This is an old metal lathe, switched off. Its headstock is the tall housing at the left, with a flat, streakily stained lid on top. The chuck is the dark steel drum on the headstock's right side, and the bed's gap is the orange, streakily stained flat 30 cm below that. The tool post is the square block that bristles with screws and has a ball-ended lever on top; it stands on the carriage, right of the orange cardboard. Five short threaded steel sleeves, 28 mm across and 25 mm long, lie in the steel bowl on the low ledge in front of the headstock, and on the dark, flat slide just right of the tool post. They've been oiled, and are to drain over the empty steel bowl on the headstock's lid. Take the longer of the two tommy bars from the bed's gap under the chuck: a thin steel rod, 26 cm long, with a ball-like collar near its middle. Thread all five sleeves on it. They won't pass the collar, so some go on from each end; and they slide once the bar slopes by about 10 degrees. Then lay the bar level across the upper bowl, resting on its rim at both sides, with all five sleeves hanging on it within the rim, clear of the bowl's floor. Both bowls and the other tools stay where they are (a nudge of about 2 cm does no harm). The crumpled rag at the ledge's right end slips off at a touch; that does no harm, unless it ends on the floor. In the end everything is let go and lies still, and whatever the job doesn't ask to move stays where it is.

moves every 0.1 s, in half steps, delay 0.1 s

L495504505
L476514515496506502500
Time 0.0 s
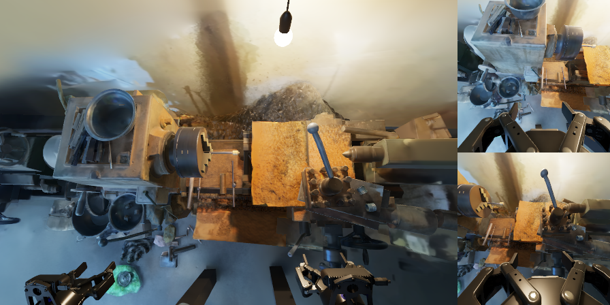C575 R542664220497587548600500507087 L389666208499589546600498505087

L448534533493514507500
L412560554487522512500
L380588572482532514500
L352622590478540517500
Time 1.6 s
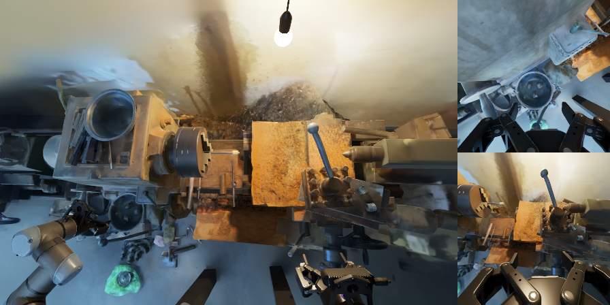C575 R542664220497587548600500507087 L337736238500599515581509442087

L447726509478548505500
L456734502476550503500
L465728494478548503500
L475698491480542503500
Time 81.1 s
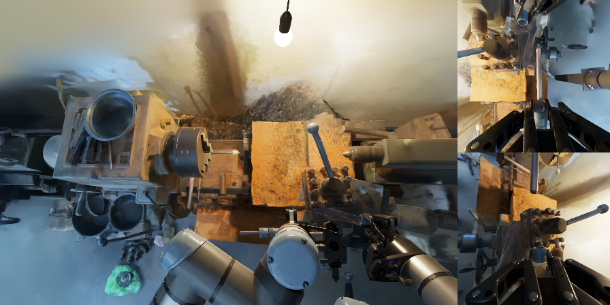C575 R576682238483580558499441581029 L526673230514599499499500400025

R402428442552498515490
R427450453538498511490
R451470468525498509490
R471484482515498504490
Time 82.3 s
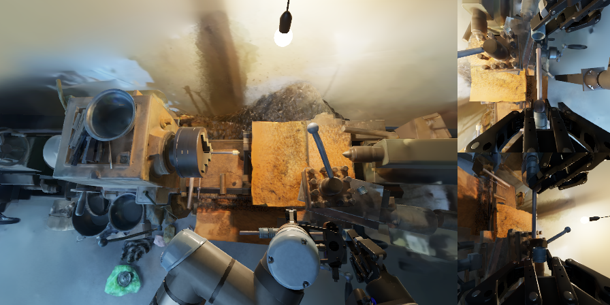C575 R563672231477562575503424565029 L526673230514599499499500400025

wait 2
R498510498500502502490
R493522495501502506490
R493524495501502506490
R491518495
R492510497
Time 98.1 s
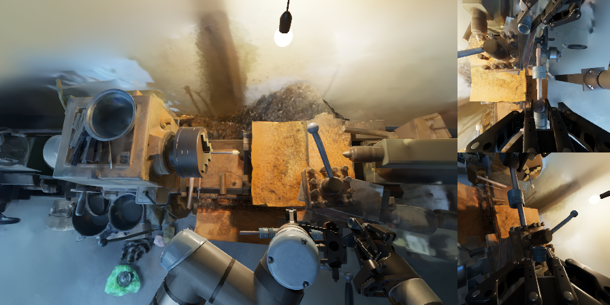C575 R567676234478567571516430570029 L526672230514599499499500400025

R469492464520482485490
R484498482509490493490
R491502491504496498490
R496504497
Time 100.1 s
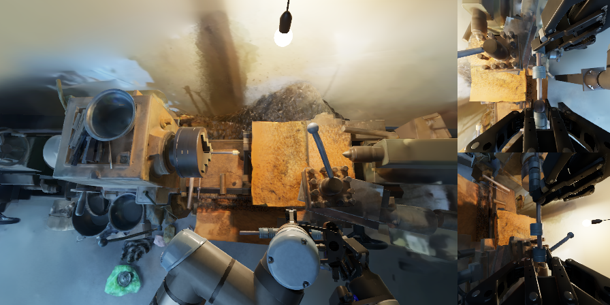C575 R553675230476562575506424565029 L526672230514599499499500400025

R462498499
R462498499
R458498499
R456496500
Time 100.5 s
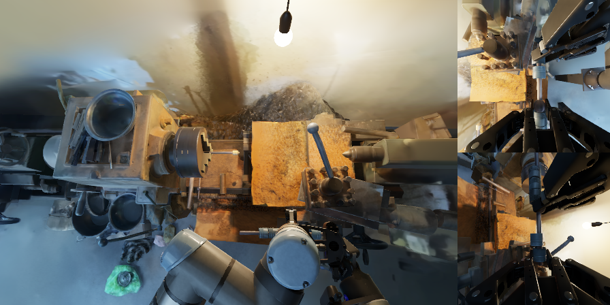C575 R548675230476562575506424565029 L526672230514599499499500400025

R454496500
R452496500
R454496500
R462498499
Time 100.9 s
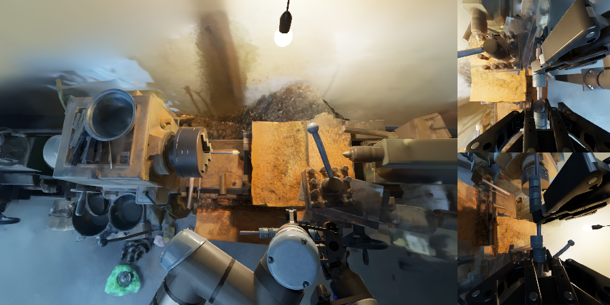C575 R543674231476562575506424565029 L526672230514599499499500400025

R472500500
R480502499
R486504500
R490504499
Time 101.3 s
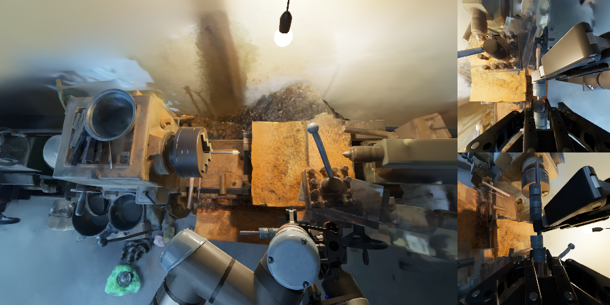C575 R539674231476562575506424565029 L526672230514599499499500400025

R494504499500500500514
R496502499502500500514
R498500498502500500514
R500500498502500500514
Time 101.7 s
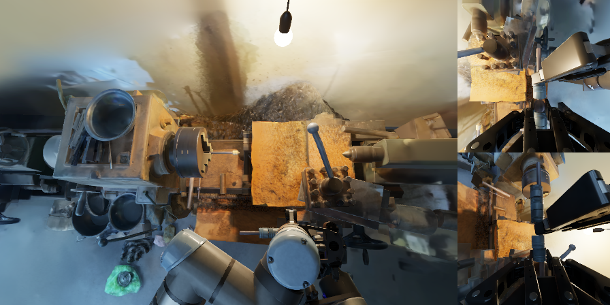C575 R538675231476562575506424565032 L526672230514599499499500400025

R500498500500500500511
R502498500
hold
hold
hold
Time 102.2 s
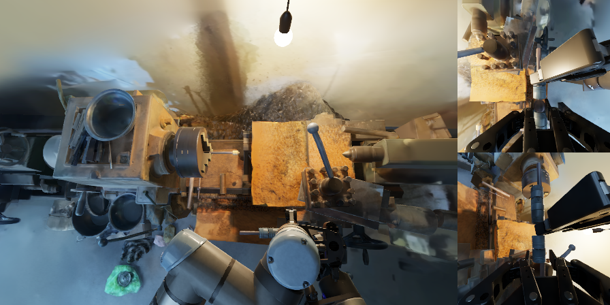C575 R538675230476561575506424564043 L526672230514599499499500400025

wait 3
R501494492
R504486483
R507476475
R508470469
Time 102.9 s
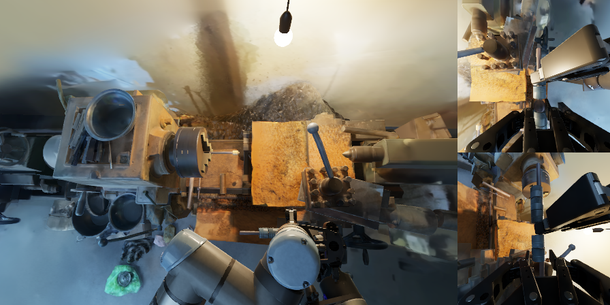C575 R539674229476562575506424565043 L526672230514599499499500400025

R510466466
R510466466
R510470470
R507478479
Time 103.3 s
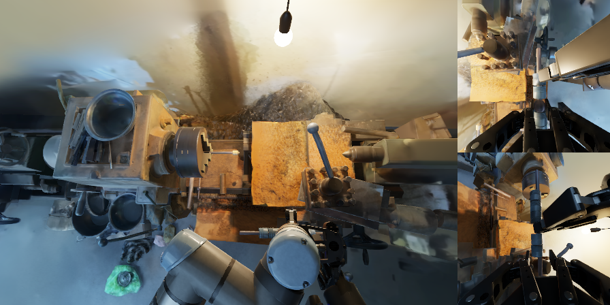C575 R540670226476562575506424565043 L526672230514599499499500400025

R504486485
R503492492
R501494496
R500496498
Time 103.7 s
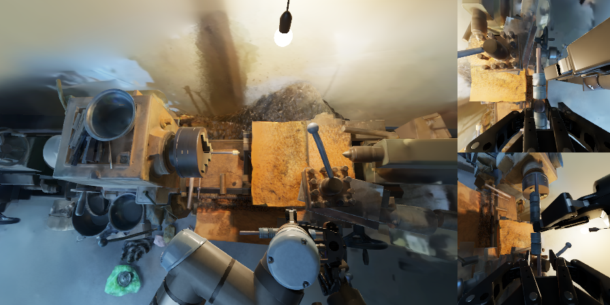C575 R540669224476562575506424565043 L526672230514599499499500400025

hold
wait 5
L494498517502498500490
L472496562506496497490
L436492631511490494490
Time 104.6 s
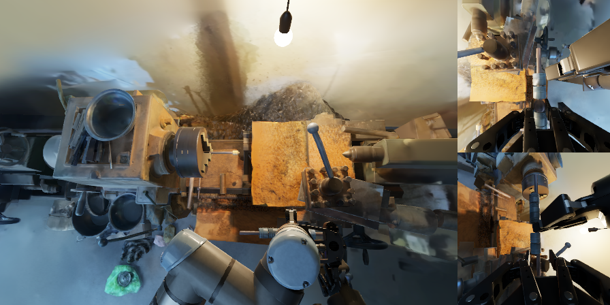C575 R540668224476562575506424565043 L525672231514599500499500400025

L384486711517484492490
L395488687515486492490
L344484742521480491490
L375488684515484494490
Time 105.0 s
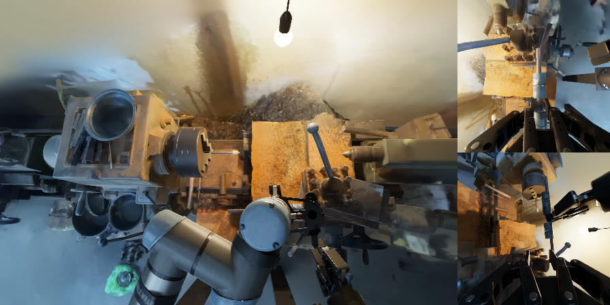C575 R540668224476562575506424565043 L514671252517598507505506400025

L311484738523480493490
L346488683518484496490
L268484736526478497490
L314488680520484497490
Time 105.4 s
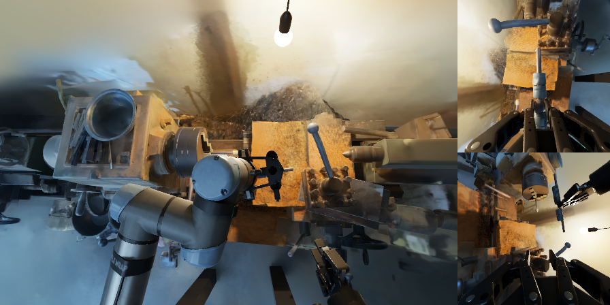C575 R540668224476561575506424564043 L494669278518597516513514402025

L228484723526478499490
L282488669520482499490
L333490625516486500490
L259488648521482503490
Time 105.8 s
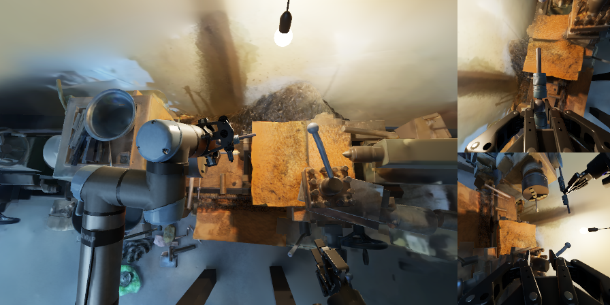C575 R540668224476562575506424565043 L467668301517595526521523405025

L311490611516486502490
L208486645523480505490
L264488611519484506490
L189486623523478509490
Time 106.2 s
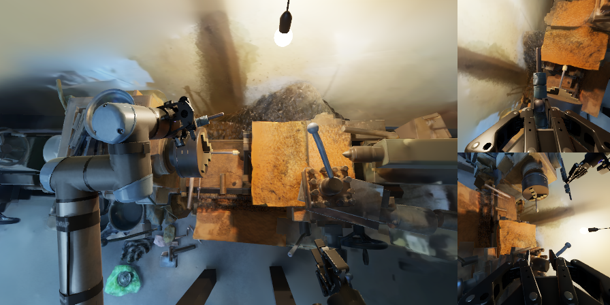C575 R540668224476562575506424565043 L440666316514593535527530409025

L257490588519484508490
L203488587521480509490
L274490562515486508490
L243490556517484510490
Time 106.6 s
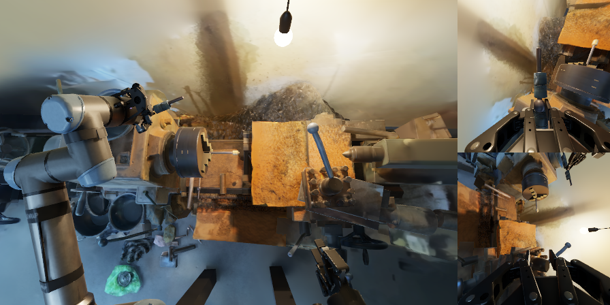C575 R540668224476562575506424565043 L408665327507590543533539414025

L248490545515484510490
L280492533513486508490
L339494521509490507490
L401496511506494503490
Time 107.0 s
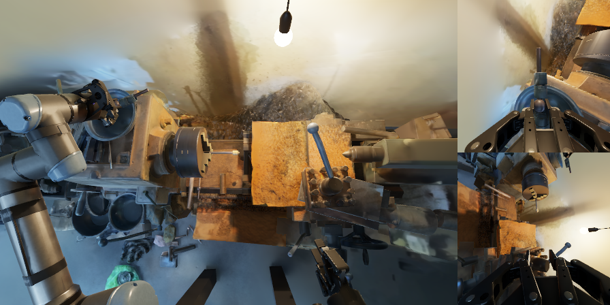C575 R540668224476562575506424565043 L380663332501587549536545418025

L446498507
L474500503
L488500504
L494500503
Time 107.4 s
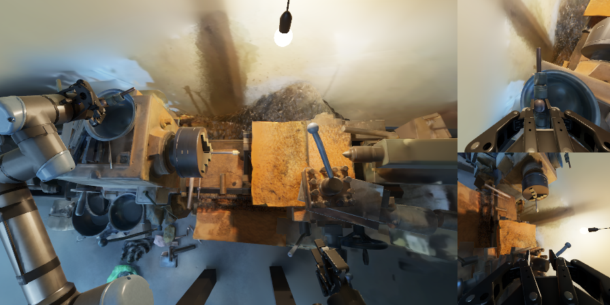C575 R540668224476562575506424565043 L374663333500587550537547420025

hold
hold
hold
hold
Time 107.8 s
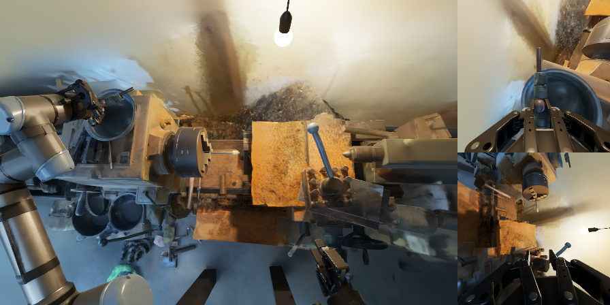C575 R540668224476562575506424565043 L373663333500586550537547420025

hold
L501510494498500502490
L500522488
L500532484497500506490
L499534478497500506490
L499530480499500506490
L500534484
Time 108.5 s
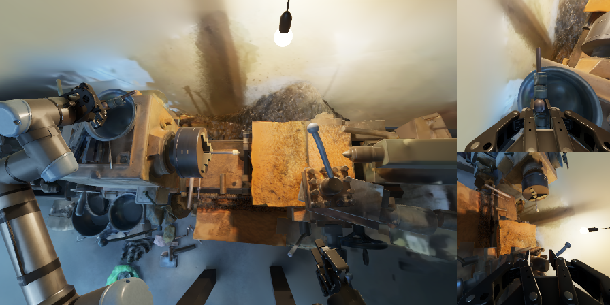C575 R540668224476562575506424565043 L373668332498587549536546419025

L501536490
L501538494
L503532496
L504524498
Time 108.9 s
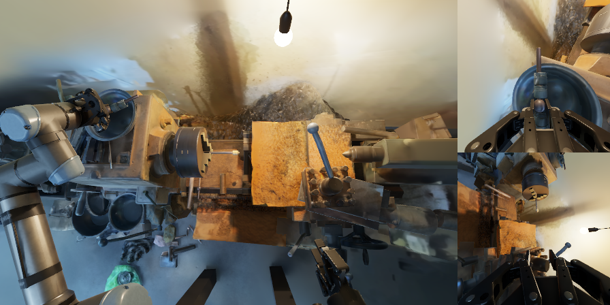C575 R540668224476562575506424565043 L373672331497587549536547419025

L504516498
L502512498
L502510498
L502508498
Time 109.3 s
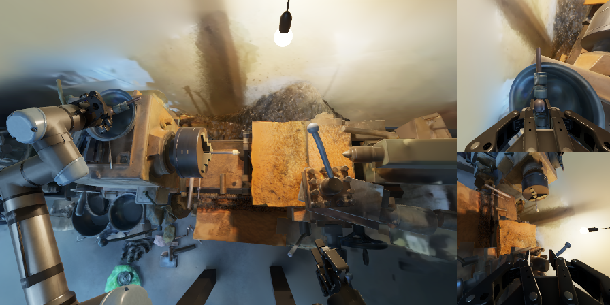C575 R540668224476562575506424565043 L373675331497587549536547419025

L502508498
L502504498
L502504498
L502502498500500500518
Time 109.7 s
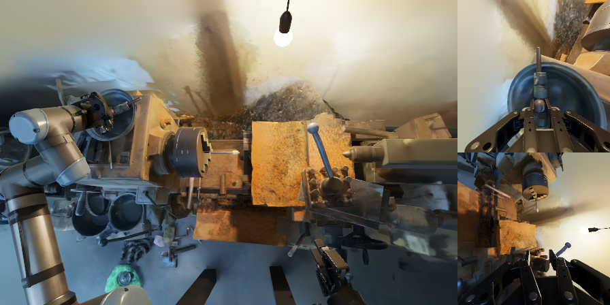C575 R540668224476562575506424565043 L373676331497587549536547419025

L502500498500500500518
L501500496500500500518
L501500496500500500518
L502498498500500500515
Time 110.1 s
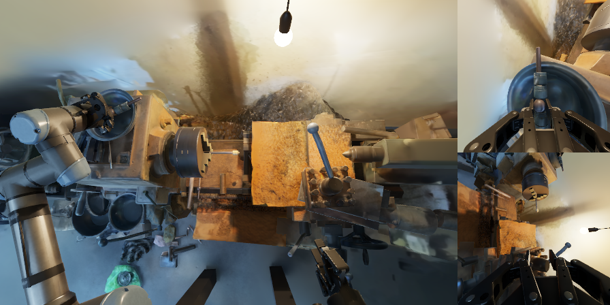C575 R540668224476562575506424565043 L373676331497587549536547419042

hold
hold
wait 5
L501490494
L500482488
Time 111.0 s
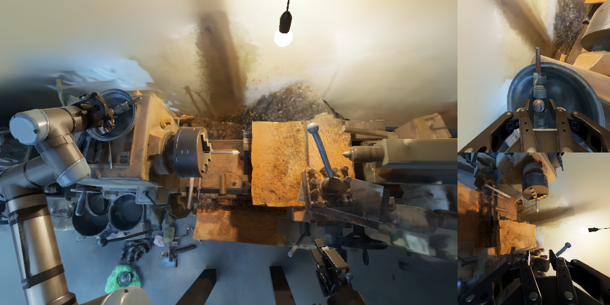C575 R540668224476562575506424565043 L373676330497587549535547419043

L502472482
L501464478
L499460476
L497468480
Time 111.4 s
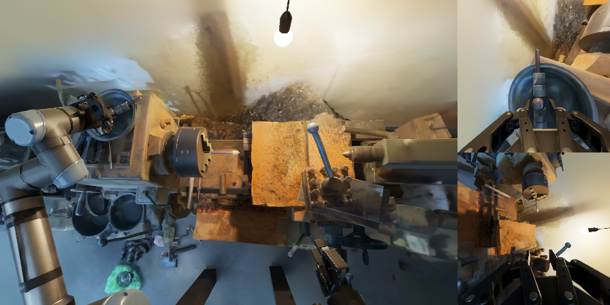C575 R540668224476562575506424565043 L374672328497587549536547419043

L497466480500500500527
L499466480500500500527
L499462478500500500527
L499460478500500500527
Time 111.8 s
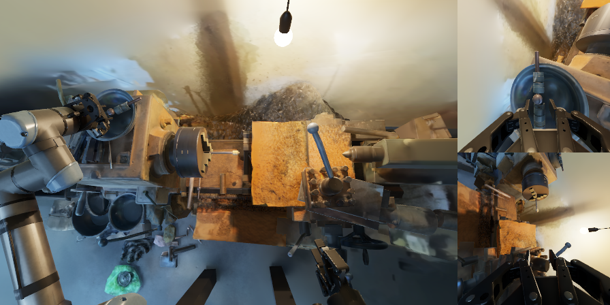C575 R540668224476562575506424565043 L374668326497587549535547419054

L499458476500500500515
L499456476
L499456476
L499462478
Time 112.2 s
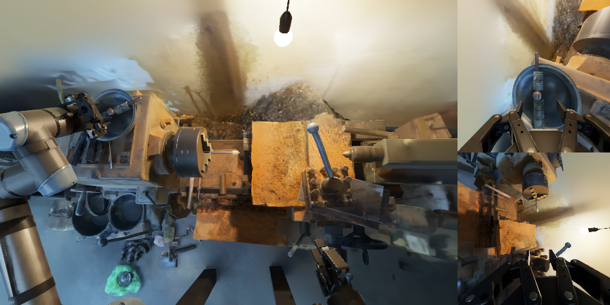C575 R540668224476562575506424565043 L374663323497587549535547419070

L498472484
L498482488
L499490494
L498494496
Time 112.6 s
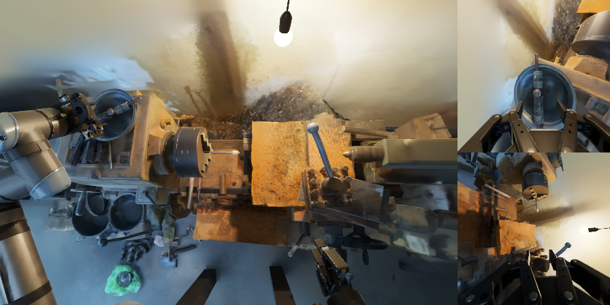C575 R540668224476562575506424565043 L374660321497587549535547419070

hold
hold
hold
hold
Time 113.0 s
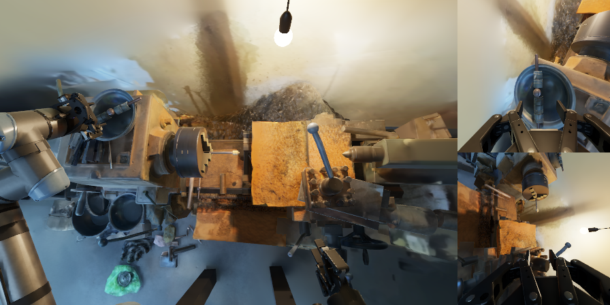C575 R540668224476562575506424565043 L374660321497587549535547419070

hold
hold
hold
hold
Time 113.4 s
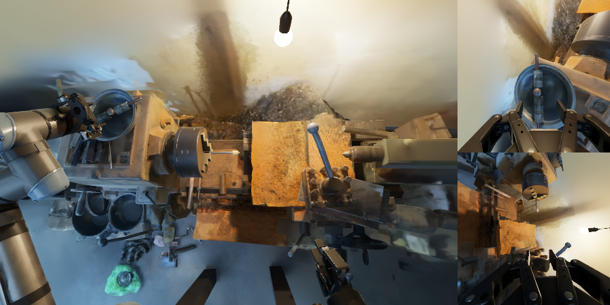C575 R540668224476562575506424565043 L373660321497587549535547419070

hold
hold
hold
hold
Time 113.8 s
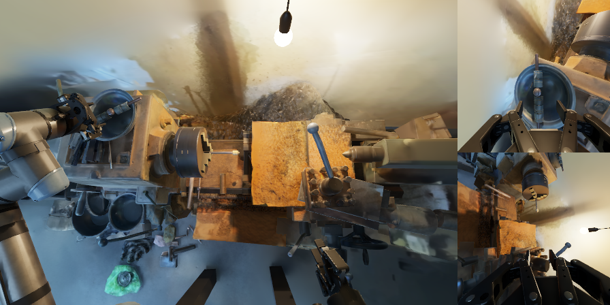C575 R540668224476562575506424565043 L373660321497587549535547419070

hold
hold
hold
hold
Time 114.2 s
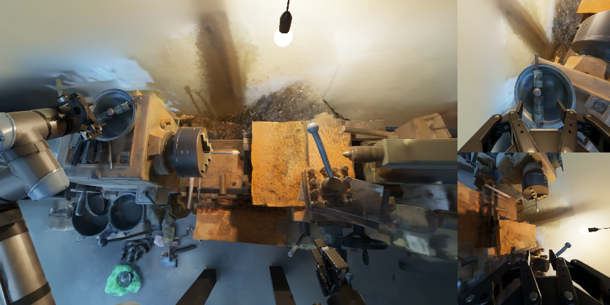C575 R540668224476562575506424565043 L373660321497587549535547419070

done
